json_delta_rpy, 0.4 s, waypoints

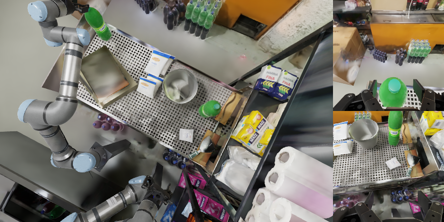R 260 -173 436, 50 0 -87, 1 -100 1, 87. L 776 769 386, 69 15 -71, 21 -98 0, 74. Camera 493 -39 1333, 6 5 -100, 58 -81 -1

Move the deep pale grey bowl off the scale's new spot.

{"right": {"position": {"x": 152.2, "y": -24.9, "z": 0.1}, "rotation": {"roll": 7.7, "pitch": 7.1, "yaw": -15.1}}, "left": {"position": {"x": -4.2, "y": 1.0, "z": 22.8}, "rotation": {"roll": 0.0, "pitch": -0.2, "yaw": 0.1}}}
